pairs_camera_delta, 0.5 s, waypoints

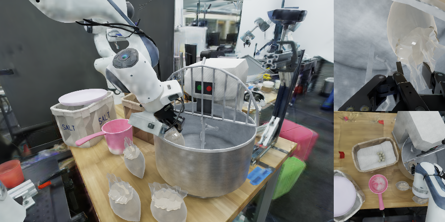R 35 67 642, 40 58 71, -76 -23 61, 35. Camera 508, -4 -91 -40

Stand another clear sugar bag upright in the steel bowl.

position x=-71 y=-55 z=-116 rotation rx=-3.9 ry=-25.1 rz=-11.4 grip=+13
